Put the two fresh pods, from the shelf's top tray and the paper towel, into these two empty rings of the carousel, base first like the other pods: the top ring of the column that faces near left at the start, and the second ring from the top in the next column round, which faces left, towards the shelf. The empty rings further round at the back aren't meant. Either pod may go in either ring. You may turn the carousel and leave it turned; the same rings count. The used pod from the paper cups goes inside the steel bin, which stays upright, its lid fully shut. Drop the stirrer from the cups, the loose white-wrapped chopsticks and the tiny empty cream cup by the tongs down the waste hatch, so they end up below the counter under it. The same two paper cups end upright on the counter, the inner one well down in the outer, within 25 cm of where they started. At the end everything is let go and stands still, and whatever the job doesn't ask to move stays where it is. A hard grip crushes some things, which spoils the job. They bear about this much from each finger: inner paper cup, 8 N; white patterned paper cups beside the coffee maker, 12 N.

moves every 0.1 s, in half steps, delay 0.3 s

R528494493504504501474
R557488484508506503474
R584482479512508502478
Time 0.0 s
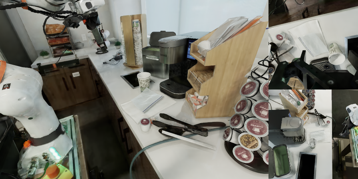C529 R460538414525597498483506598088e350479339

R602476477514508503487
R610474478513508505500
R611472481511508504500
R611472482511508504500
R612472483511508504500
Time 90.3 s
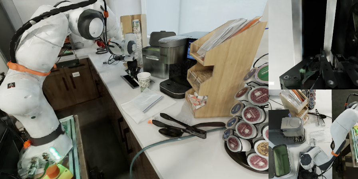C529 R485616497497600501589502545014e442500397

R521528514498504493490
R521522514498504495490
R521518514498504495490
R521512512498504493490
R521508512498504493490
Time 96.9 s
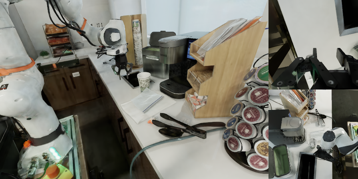C529 R471592452498600497598502518047e408469370

R525490424507512498500
R535494427507512498500
R542496430507512498500
R546498432505512498500
R537498456505508498500
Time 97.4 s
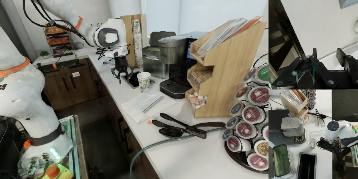C529 R474591432499600497600502506047e397467363

R540500459506508496500
R543500456506508496500
R550502444505510498500
R543500456505506498500
R549500452505506498500
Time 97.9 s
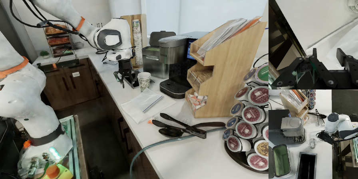C529 R480592418499600497600501497047e395466361

R552502451505508498500
R558502440503510497500
R548502456503506497500
R551504453503506497500
R555506448501506496500
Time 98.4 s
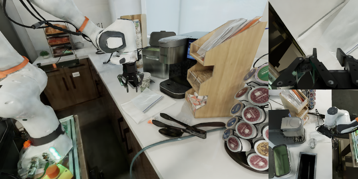C529 R486592406498600499599502489047e395466360

R563510438501508496500
R556510452501506496500
R560512447501506498500
R563512444499506497500
R569512438499506497500
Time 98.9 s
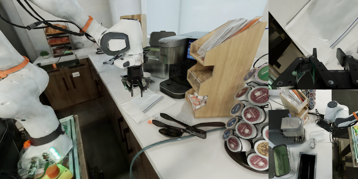C529 R493592393498600500598502480047e397466358

R565508449
R565508455499504497500
R562508465
R560508470499502497500
R556506474
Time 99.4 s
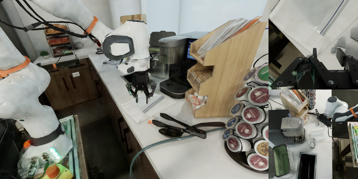C529 R498594381499600501596501473047e400467357

R553506477499500497500
R550506480
R548506483
R545506487497498497500
R545506487
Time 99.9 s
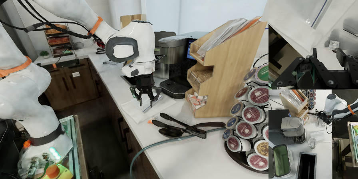C529 R502595375499600501595502469047e403467356

R545506487499498497500
R542504490
R540504495
R537504498
R535504502
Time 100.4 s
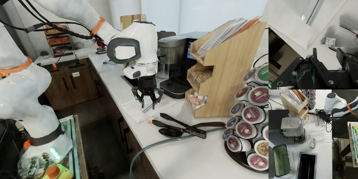C529 R505595372499600501595501467047e404467356

R535504504
R535502504
R531504503
R521504501
R511504500
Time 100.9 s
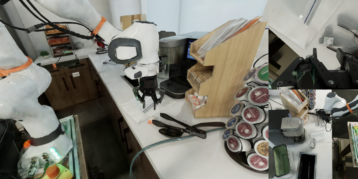C529 R506595371499600501595501467047e406467356

hold
hold
R496496501
R496496501
R496496501
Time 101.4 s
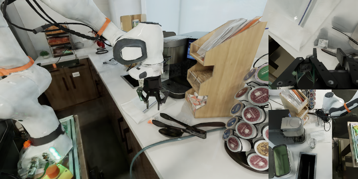C529 R510596371500600501595501469047e409468356

R496496501
R496496501
R496496501
R496496501
R496498501
R494498498
R494500498
R494502498
R494502500
R496502501
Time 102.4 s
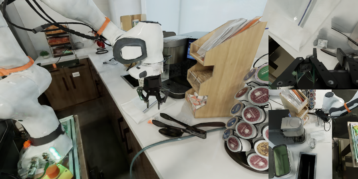C529 R510595371500600501595500469047e409468356

hold
hold
hold
hold
R502524501500506500500
